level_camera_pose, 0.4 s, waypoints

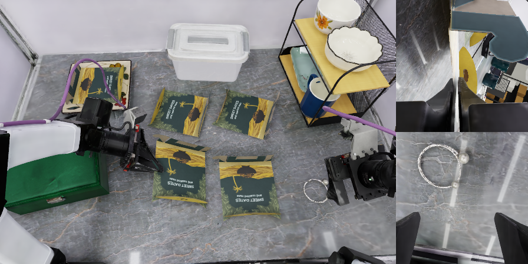R 346 611 191, -11 92 38, 96 1 26, 84. L -105 634 254, 87 49 -1, 49 -87 1, 2. Camera 707, 0 87 49, 100 1 0
R586653298489592538596501526084 L474658313587549499549413501002

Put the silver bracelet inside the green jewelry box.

R586655299492593535598501520032 L474661313581559499559419502050
